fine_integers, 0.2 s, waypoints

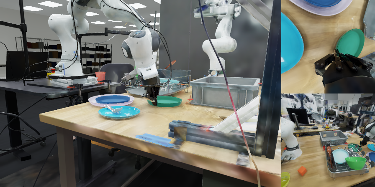R 662 -62 22, 4 39 -92, 8 92 39, 3. Camera 1098 -900 237, -52 84 -18, 85 53 0
66225,-6212,2166,1421,30544,6268,266

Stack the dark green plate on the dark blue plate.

66197,-6200,2185,1482,30557,6237,0
